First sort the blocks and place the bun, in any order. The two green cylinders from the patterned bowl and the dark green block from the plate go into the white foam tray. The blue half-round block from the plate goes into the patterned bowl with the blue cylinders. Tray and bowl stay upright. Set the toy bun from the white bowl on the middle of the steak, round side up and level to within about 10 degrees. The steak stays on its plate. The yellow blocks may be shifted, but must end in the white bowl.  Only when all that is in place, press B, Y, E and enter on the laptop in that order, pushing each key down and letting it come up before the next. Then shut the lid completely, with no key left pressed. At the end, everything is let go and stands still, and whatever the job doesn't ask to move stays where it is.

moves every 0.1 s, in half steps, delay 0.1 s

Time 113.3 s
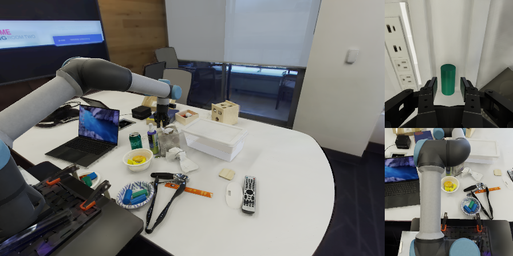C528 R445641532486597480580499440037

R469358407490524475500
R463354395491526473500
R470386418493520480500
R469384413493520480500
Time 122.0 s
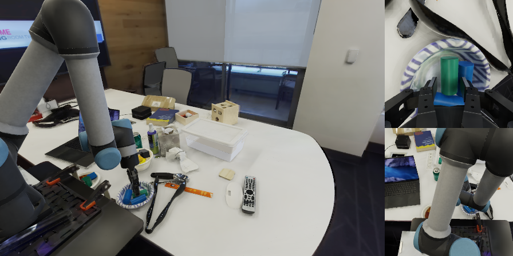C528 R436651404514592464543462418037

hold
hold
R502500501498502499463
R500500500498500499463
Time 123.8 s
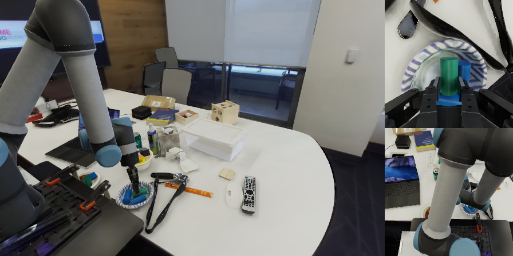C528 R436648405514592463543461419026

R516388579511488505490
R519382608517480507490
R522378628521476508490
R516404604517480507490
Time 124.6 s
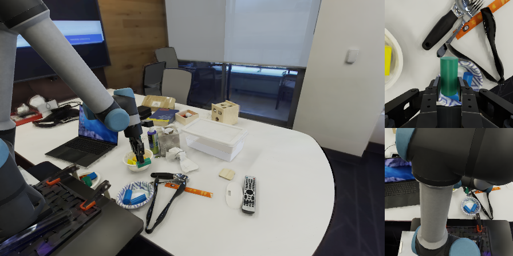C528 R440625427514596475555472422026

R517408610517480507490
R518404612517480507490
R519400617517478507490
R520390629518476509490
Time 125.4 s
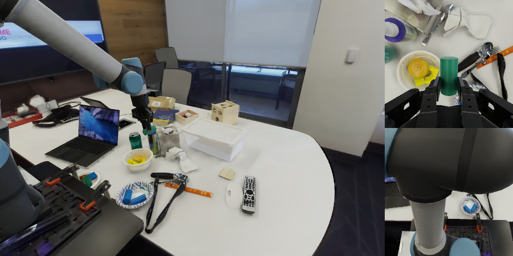C528 R444601457509599493571488431026

R520390629521476508490
R521382640522474510490
R517408610516480508490
R511436575511486505490
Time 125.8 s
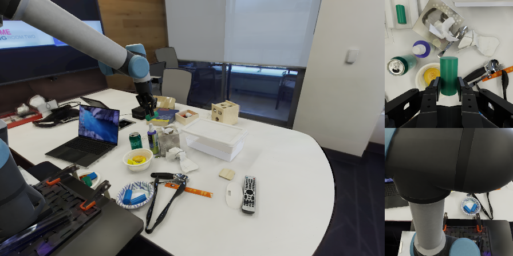C528 R446589471506600502578496437026

R505464543505492503490
R503482521
R501492511
R503496505
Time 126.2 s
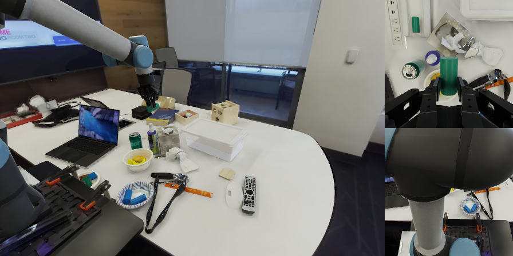C528 R447583478504600505580500440026

hold
hold
hold
hold
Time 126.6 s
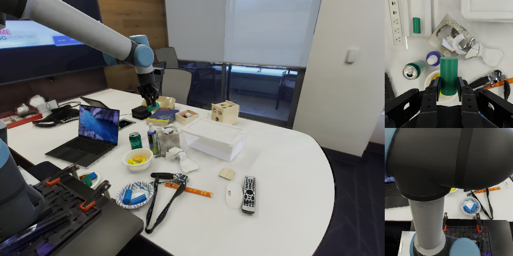C528 R447582479504600505581500441026

hold
R505504505
R514510526
R527520561
R544534600
R556554641
R563576676
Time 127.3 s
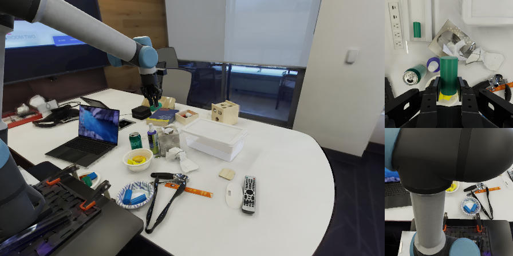C528 R451584485504600505581500441026

R563602701
R556628718
R540606670
R529624673
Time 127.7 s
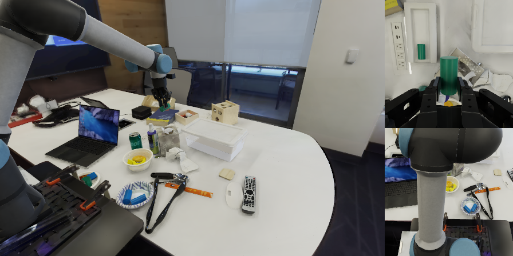C528 R458595508504600505581500441026

R517640670
R507662678
R495678675
R485680659
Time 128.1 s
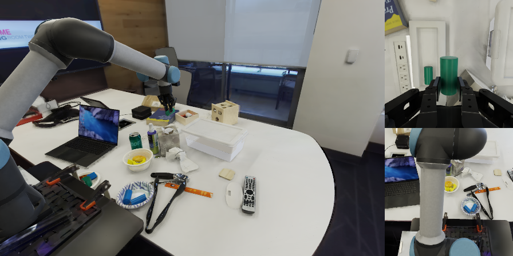C528 R462611529504600505581500441026

R477668635
R474646605
R476610574
R482572545
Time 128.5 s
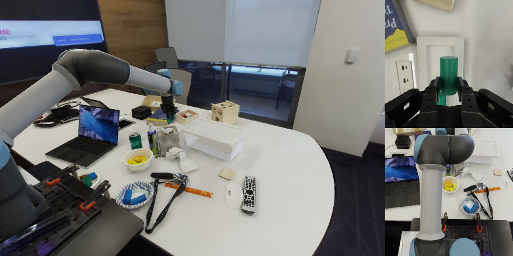C528 R460631546504600505581500441026

R489542526
R493522513
R496512507
R497506503
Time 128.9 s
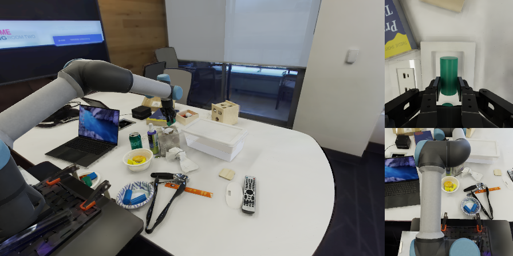C528 R459638550504600505581500441026

R498504501
hold
hold
hold
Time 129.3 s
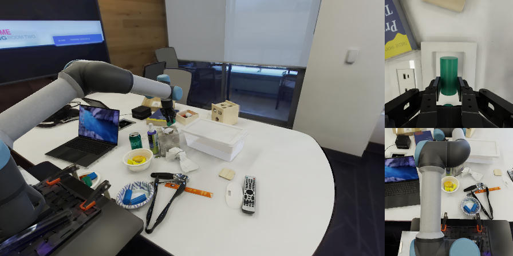C528 R458639551504600505580500441026

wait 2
R499508498
R499514498
R499522498
R499524498
R499526498
R499526498
R499524498
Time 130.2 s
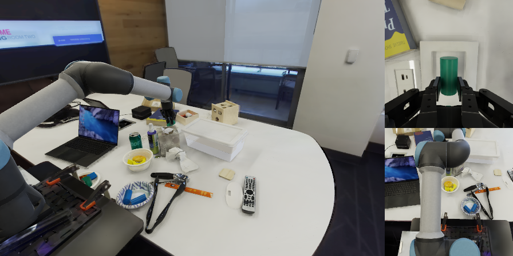C528 R458641550504600505580500441026

R499524498
R499522498
R499520498
R499518498
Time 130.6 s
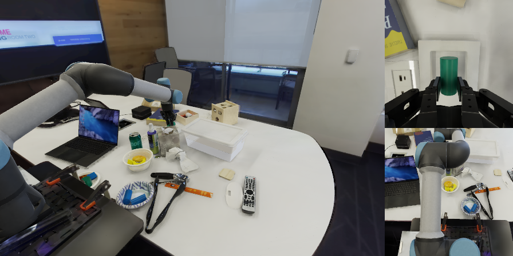C528 R458644550504600505580500441026

R499516498
R499514498
R499514498
R501514498
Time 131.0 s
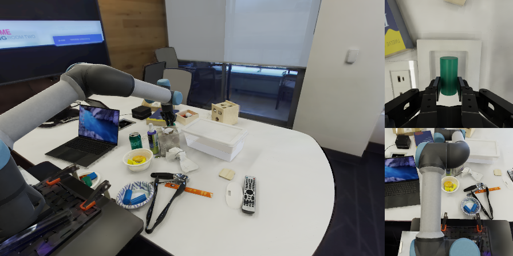C528 R458645550504600505580500441026

R500512500
R500512500
R500510500
R500510500
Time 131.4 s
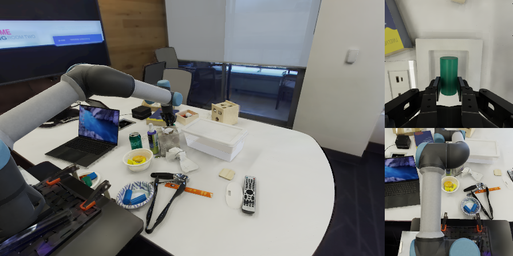C528 R458647550504600505580500441026

R500508500
R500508500
R500508500
R500510500
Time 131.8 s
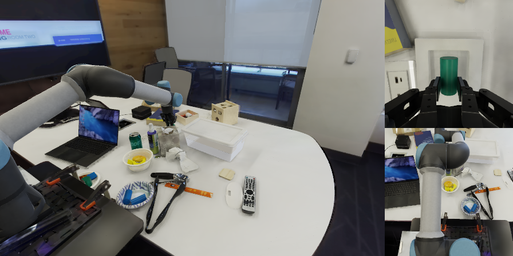C528 R458648550504600505580500441026

R500510500
R500510500
R500506500
hold
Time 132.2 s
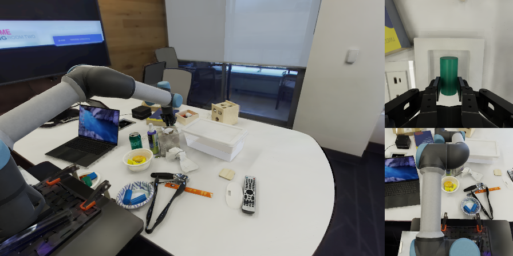C528 R458649550504600505580500441026

hold
hold
hold
R502500501501500498524
R500500500500500500524
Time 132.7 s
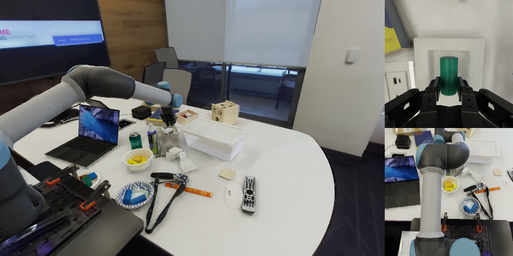C528 R458649550504600505580500441026

R500500500500500500524
R500502500500500500524
R500502500500500500519
hold
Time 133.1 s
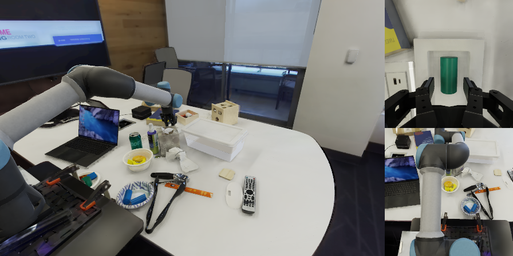C528 R458649550504600505580500441048

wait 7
R500480500
R500464500
R494436490
R488410482
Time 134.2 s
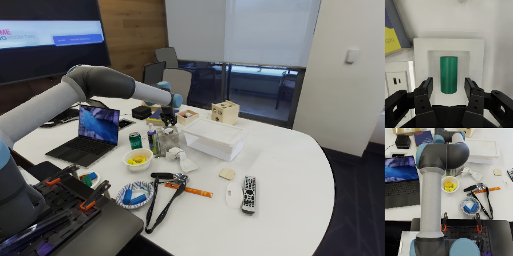C528 R458648550504600505580500441050

R469394454498498501500
R450384429495496505500
R432378404492492506500
R420376386490492506500
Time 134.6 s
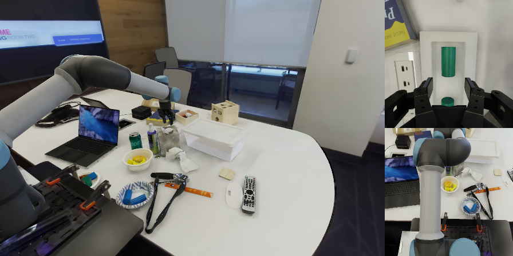C528 R455638545503600504581500441050

R438402407493492504500
R433402402493492504500
R430402397493492504500
R422392386492492506500
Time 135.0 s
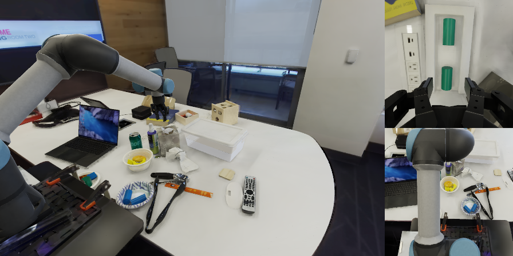C528 R446626533500600500583500444050

R437412409493494504500
R432408404492492506500
R429404399492492506500
R422394386492492506500
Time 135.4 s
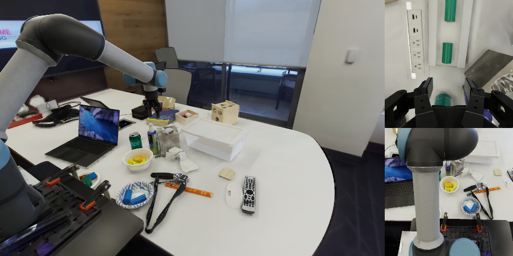C528 R438615521498600497584500446050

R415386376490490506500
R433410402493492504500
R429408399492492506500
R451434427495494505500
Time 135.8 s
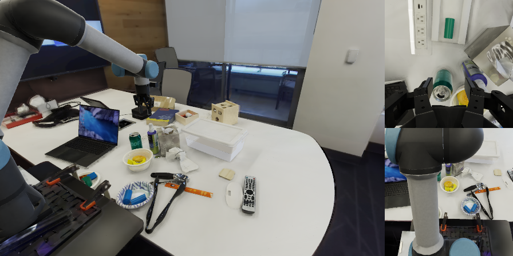C528 R429603508496600493586500449050

R466452450
R479470470
R488482482
R494488490
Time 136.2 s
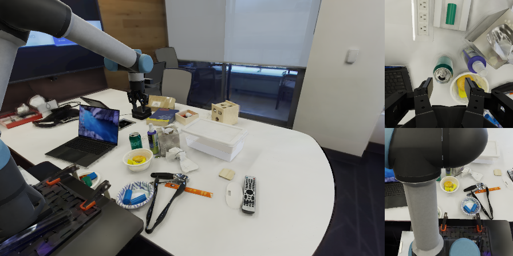C528 R424597501494599491587500451050

R495490495
R497492497
R498494499
hold
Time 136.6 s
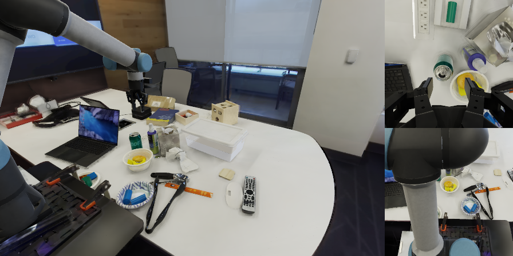C528 R424596500494599491587500451050

hold
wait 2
R499508498
R487528486
R472558466
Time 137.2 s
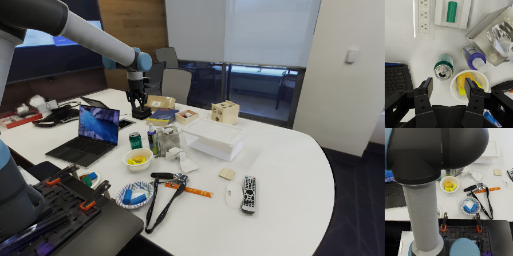C528 R423596500494599491587501451050

R450590439
R426620410
R404642379
R383654347
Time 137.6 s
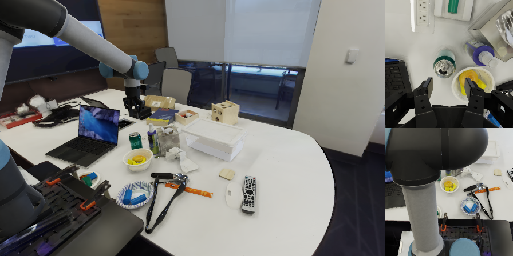C528 R418605494494599491587501451050

R366658318
R392620352
R384610335
R376600318
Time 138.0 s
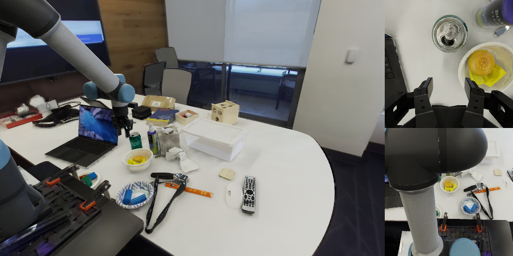C528 R404623475494599491587501451050

R366592295
R393568333
R393556327
R396542330
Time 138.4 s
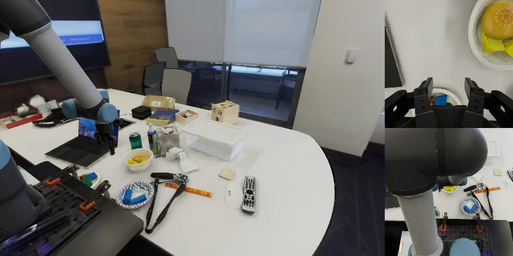C528 R389635453494599491587501451050

R397534332
R408524347
R430514382
R454506422
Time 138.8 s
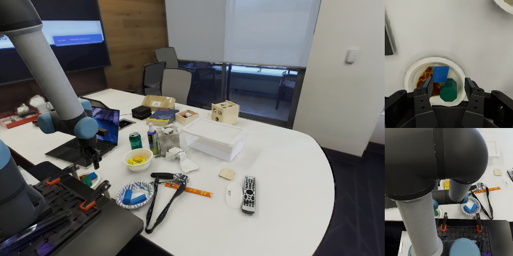C528 R377639434494599491587501451050

R473502454
R486502476
R493500488
R497500495
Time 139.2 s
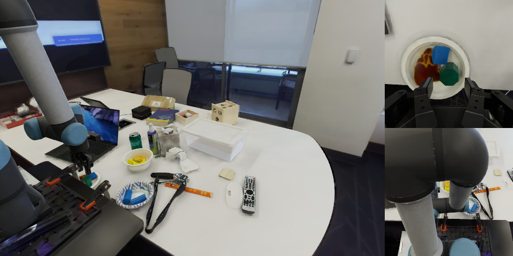C528 R373640427494599491587501451050

hold
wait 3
R502510501
R500518500
R501524498
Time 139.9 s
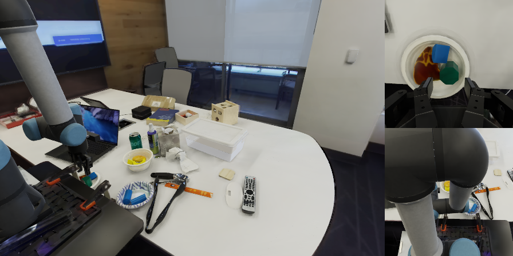C528 R373640426494599491587501451050

R501528498
R501528498
R501528496
R501526496
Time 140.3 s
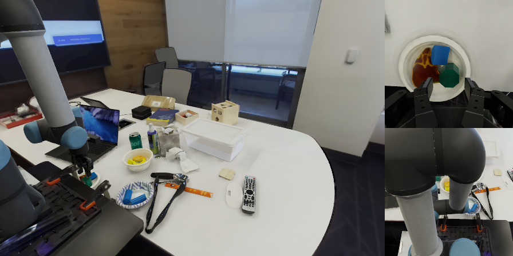C528 R373643426495599491587501451050

R501524498
R501522498
R501520498
R501518498
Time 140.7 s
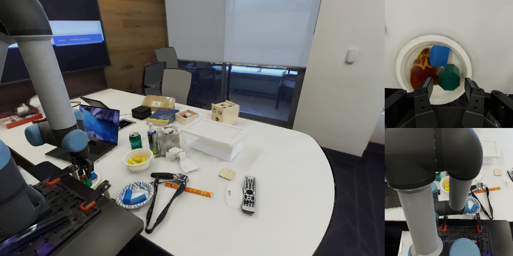C528 R373645426494599491587501451050

R501516498
R501514498
R501514498
R502512499
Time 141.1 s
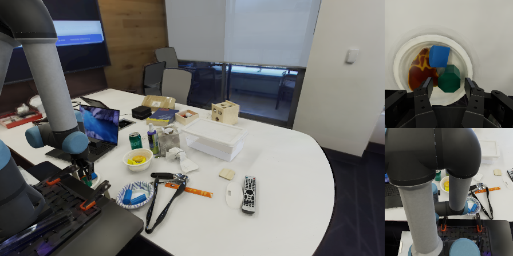C528 R373647426494599491587501451050

R502512499
R502512499
R502512501
R502512501
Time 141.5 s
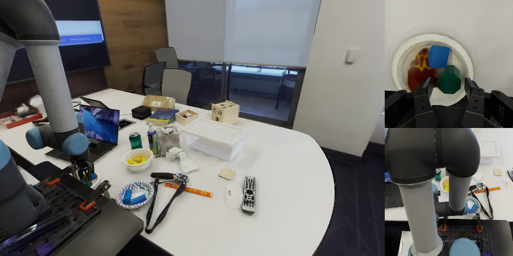C528 R373648425494599491587501451050

R502510501
R502510499
R501510498
R501510498
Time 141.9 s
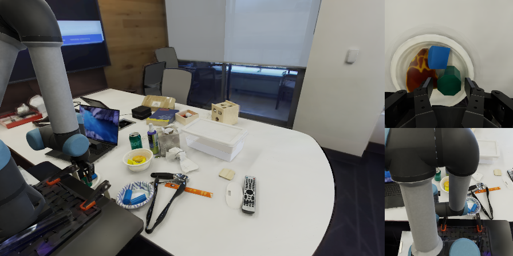C528 R373649425494599491587501451050

R501512498
R501512498
R502510499
R502506501
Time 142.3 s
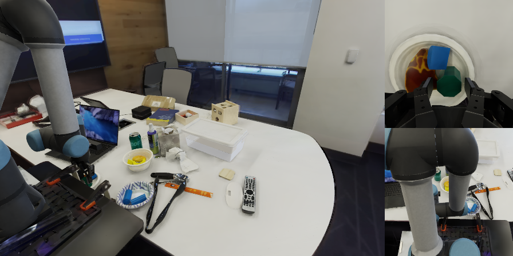C528 R372650425494599491587501451050

R502504501
hold
hold
hold
R502502499498502499460
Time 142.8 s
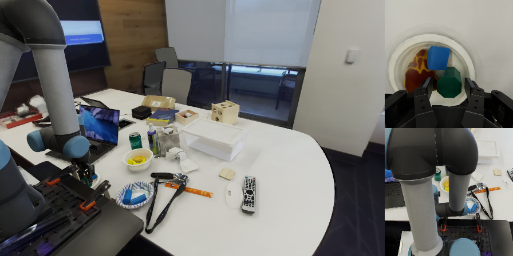C528 R372651425494599491587501451050

R501502498500502500460
R501502498500502500460
hold
R500500500500500500463
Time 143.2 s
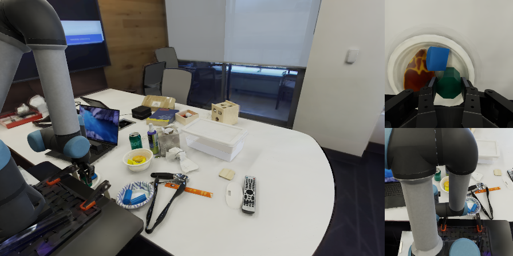C528 R373651425494599491587500451036

R500500500500500500464
R500498500500500500464
R500498500500500500464
R500498500
R500498500
R500498500
hold
R500482500
R498466499
R503438505
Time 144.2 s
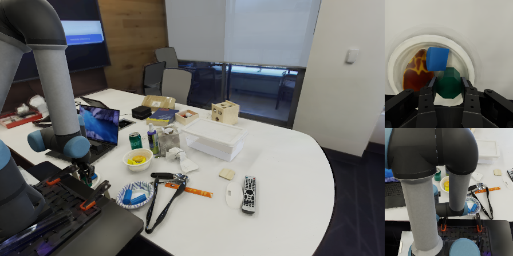C528 R373651425494599491587500451035

R506416510
R524400535500502500490
R539392558500504500490
R556388585501506498490
